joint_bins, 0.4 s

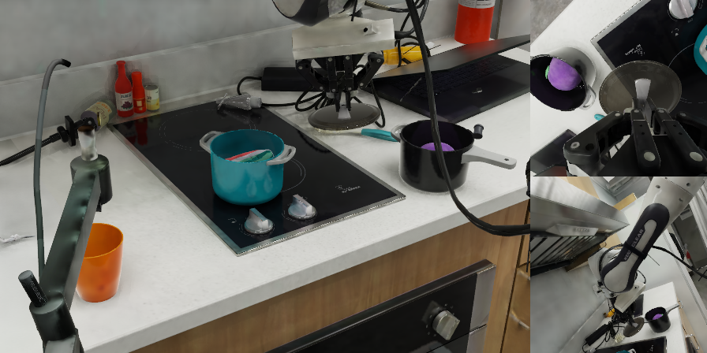R joints 7 35 1 -85 -15 128 32, 749 52 134, 18 -18 -97, 28 95 -12, 12. Camera -276 404 599, 85 -19 -48, -22 -98 0

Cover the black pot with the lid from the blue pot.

104 120 129 105 145 162 95 1
